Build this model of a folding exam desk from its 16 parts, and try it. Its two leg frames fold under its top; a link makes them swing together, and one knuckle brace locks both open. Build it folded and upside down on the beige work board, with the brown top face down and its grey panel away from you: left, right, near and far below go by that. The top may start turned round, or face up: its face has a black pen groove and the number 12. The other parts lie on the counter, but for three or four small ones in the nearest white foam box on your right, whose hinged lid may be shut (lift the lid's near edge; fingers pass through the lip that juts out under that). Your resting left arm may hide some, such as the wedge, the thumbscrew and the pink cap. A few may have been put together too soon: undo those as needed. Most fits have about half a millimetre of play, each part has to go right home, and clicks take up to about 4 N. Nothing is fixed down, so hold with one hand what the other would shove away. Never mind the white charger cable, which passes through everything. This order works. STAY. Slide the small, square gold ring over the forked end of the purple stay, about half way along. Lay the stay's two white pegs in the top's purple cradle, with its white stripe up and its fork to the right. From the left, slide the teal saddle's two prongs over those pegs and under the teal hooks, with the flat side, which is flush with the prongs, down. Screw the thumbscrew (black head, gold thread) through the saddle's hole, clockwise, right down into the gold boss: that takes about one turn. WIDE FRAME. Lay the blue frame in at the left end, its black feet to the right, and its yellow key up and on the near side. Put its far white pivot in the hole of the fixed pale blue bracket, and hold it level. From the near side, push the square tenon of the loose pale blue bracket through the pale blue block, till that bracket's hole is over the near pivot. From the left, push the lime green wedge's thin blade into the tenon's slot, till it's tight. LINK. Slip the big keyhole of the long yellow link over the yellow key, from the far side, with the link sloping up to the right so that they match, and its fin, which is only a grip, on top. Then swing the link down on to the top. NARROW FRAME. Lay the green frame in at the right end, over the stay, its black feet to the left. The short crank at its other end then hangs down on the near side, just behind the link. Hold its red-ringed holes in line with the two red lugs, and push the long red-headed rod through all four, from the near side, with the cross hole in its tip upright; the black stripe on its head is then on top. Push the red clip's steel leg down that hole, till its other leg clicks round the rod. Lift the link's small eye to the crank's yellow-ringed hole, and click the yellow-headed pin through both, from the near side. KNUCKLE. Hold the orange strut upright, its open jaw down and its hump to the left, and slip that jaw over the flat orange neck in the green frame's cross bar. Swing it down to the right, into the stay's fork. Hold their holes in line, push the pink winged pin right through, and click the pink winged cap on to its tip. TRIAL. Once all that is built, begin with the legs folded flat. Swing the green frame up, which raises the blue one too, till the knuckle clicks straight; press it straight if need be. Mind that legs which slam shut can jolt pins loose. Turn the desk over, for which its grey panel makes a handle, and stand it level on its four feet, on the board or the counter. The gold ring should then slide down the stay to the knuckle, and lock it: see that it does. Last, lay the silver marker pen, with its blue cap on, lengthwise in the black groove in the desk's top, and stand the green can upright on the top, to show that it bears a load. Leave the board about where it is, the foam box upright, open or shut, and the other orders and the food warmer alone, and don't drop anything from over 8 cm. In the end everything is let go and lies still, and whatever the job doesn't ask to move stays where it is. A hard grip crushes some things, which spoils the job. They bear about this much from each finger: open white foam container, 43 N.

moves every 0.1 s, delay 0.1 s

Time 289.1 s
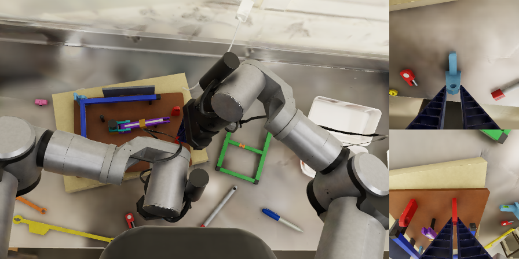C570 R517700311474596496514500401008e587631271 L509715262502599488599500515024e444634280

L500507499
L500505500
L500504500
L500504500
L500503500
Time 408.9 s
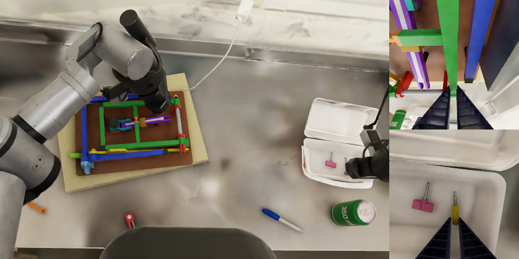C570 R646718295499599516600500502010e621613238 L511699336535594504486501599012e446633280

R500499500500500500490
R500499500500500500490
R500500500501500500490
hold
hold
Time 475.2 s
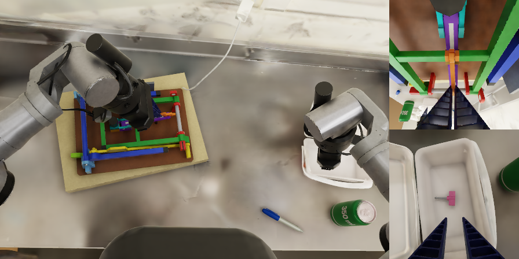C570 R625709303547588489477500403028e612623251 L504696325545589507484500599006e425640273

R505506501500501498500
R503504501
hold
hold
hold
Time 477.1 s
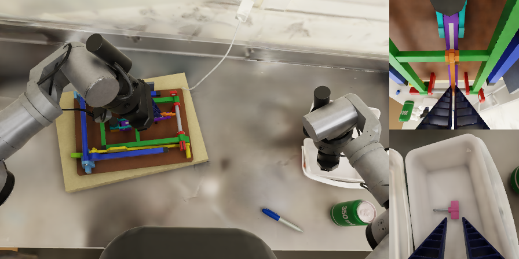C570 R630717303548587486473500404028e610628253 L504696325545589507484500599006e425640273

R502503499
hold
hold
hold
R500500500500500500471
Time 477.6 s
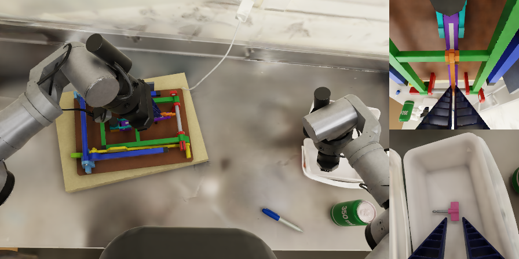C570 R631718303548586486472500404022e610628253 L504696325545589507484500599006e425640273

R500500500500500500471
R500500500500500500484
R500500500500500500487
R500500500500500500487
R500500500500500500487
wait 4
R500485499
R500470499
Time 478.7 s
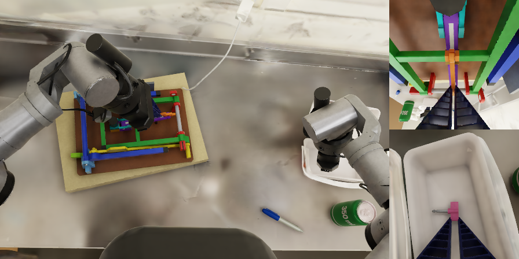C570 R631716302548586486473499404013e610626253 L504696325545589507484500599006e425640273

R494462503501500502490
R486463503500499504490
R476472503500498507490
R468481504500497509490
R466485503500497509490
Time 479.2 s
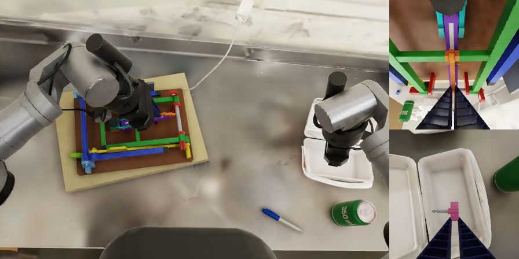C570 R622701303541590486475497403013e613619252 L504696325545589507484500599006e425640273

R477489503500498506490
R477489502500498506490
R470487502500497509490
R465484504500497510490
R478489502500498506490e499488504
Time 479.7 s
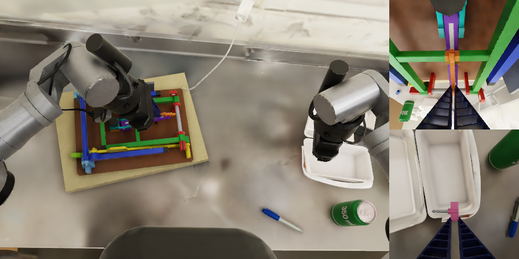C570 R608695304528595488479493402013e613617253 L504696325545589507484500599006e425640273

R476489502500498506490e499488503
R473487501500498507490
R466485503500497509490
R476490502500497506490
R476490503501497507490
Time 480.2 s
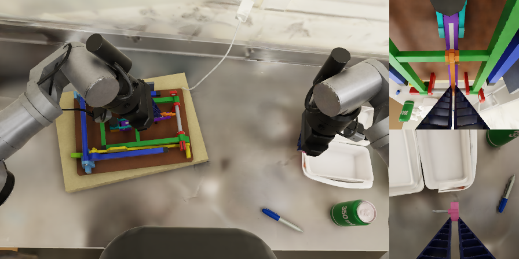C570 R593690306515598489485491402013e612613255 L504696325545589507484500599006e425640273

R469489501500497509490e498492503
R464487503501497509490e496491505
R478491502501498505490
R476494502501498506490
R467494502500497509490
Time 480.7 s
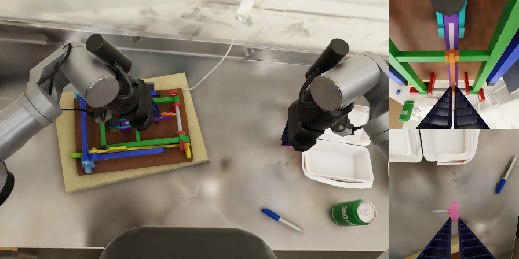C570 R581686307504599491489491401013e610612256 L504696325545589507484500599006e425640273

R462493502501496510490
R475495502501498506490
R474497501500498506490
R467499502501497509490
R463499503501497510490e495502505
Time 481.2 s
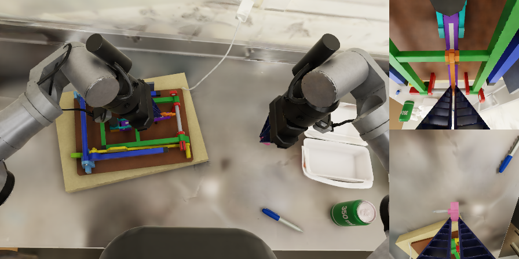C570 R562684309487599492496492400013e608614259 L504696325545589507484500599006e425640273

R476500500500498506490e496500504
R476500501501498506490
R468502501501498508490
R462503501501497510490
R475501500501498507490
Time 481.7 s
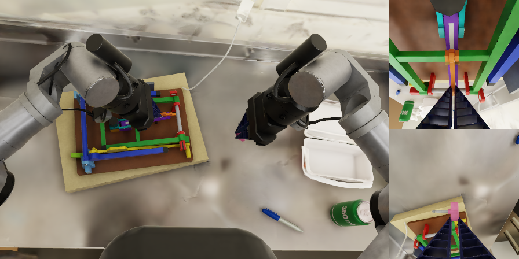C570 R548685310475597494501494400013e605616261 L504696325545589507484500599006e425640273

R475501500501498506490
R467502501501497508490
R462503501501497510490
R476501501501498506490
R476501501501498506490
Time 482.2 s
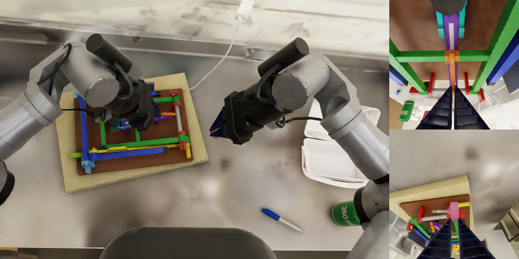C570 R534686311464593495506496400013e602621264 L504696325545589507484500599006e425640273

R468501502502498508490
R465503501501498509490
R476502500501498507490
R480501501501499506490
R480500501501499505490
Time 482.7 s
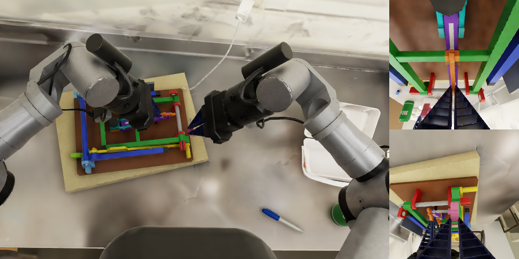C570 R520687313453588496509501400013e598626266 L504696325545589507484500599006e425640273

R482501500501498504490
R486501501501499504490
R489501501501500503490e495510500
R491500501500500502490
R492499500500499502490
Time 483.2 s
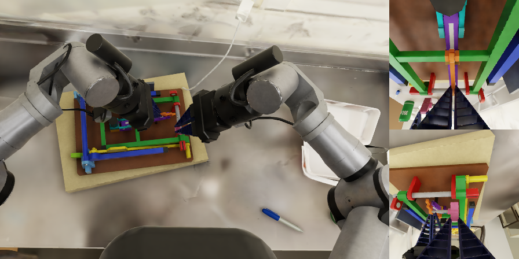C570 R513688313447585497511503401013e595630266 L504696325545589507484500599006e425640273

R493500501500499502490
R492499500500500502490
R492499500500500502490
R494500500
R497500500
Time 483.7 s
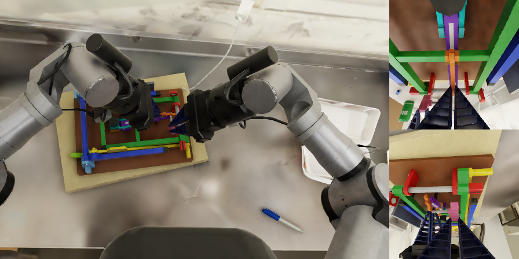C570 R509688314445584497512504401013e594631267 L504696325545589507484500599006e425640273

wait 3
L501501500
L502502500
L502501500
hold
hold
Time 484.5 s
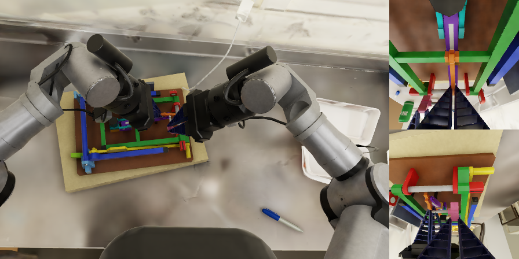C570 R509688314445584497512504401013e594632267 L504697325545589507484500599006e425640273

hold
hold
L503500500
L502500500
hold
hold
hold
hold
L501498500
L501498500
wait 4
R500503500501500498490
R500506500501500496490
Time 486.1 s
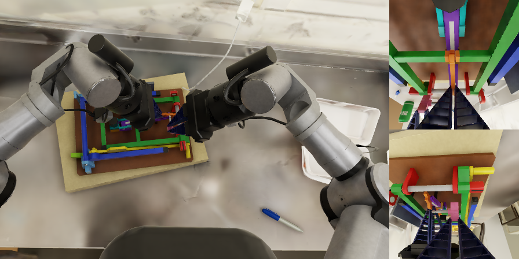C570 R510689314447585497511504401013e593631267 L505696325545589507484500599006e426640273

R499507499501499495490
R498504498500499496490
R498504498
R499506499
R500509499
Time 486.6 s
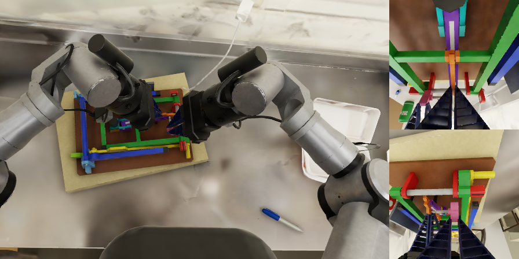C570 R509691314451587497512504401013e592631268 L505696325545589507484500599006e426640273

R500507500
R500506500
R500507500
R500509499
R500506499
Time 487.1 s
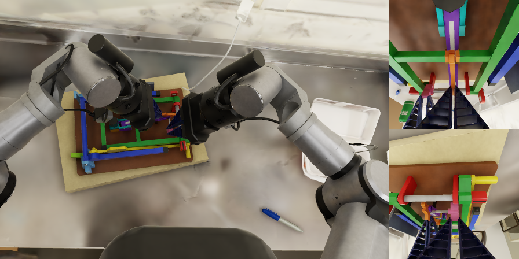C570 R509695314451587497512504401013e591632268 L505696325545589507484500599006e426640273

R500503500
hold
hold
hold
R499501500500500501490
R499501501
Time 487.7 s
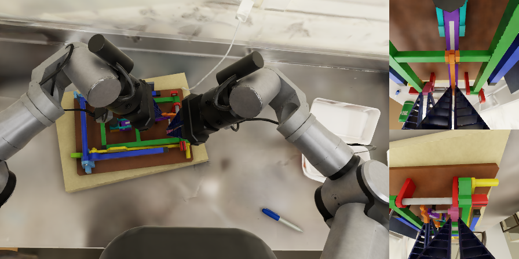C570 R509695314450587497512504401013e591633268 L505696325545589507484500599006e426640273

R500501501
R499500501
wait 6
R500499501
R500499502
R500499502
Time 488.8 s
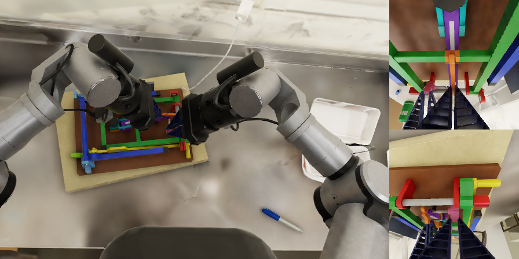C570 R509695314450587497512504401013e591633268 L505696325545589507484500599006e426640273

R500499502
R500500503
R500500504
R500500506
R499500507
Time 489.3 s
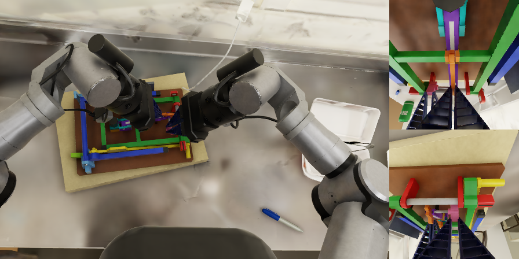C570 R509695316450587497512504401012e589633269 L505696325545589507484500599006e426640273

R499499507
R499499507
R499500507
R499500508
R499499507
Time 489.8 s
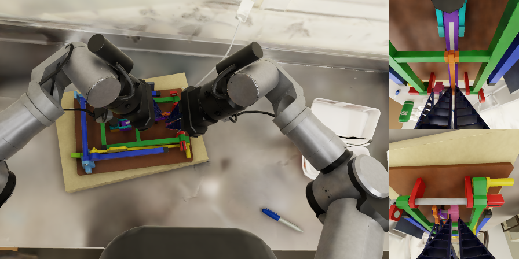C570 R508695320450587497512504401013e586633271 L505696325545589507484500599006e426640273

R499499506
R499499507
R499500507
R499500504
R500499503
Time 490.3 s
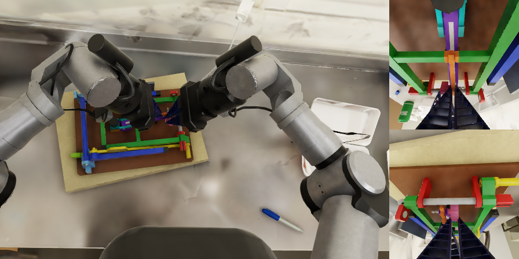C570 R508695322450587497512503401013e585632272 L505696325545589507484500599006e426640273

R500499502
R500499502
R500499502
R500499502
R500499502
R500499502
R500499501
R501499500
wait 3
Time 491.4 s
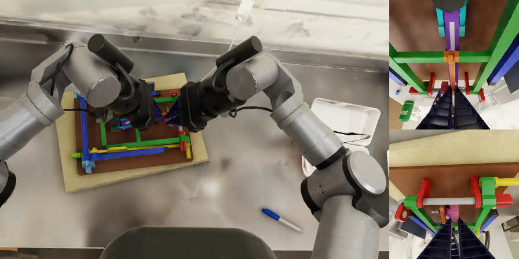C570 R508695322450587497512504401013e585632272 L505696325545589507484501599006e426640273

hold
L500500501501500500514
L500500501501500500510
L499501501500500500505
L498501501
